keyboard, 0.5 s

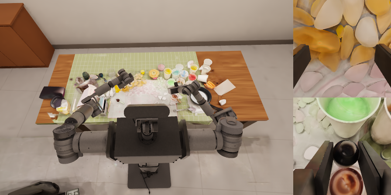R 217 1139 705, -13 79 59, 97 -1 22, 20. L -203 1202 773, -1 97 22, 82 -12 56, 57. Camera 1255, -1 88 47, 100 2 0

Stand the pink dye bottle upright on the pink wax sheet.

R> x6 L> a48 r12 w51 i4 e10 j9 x1
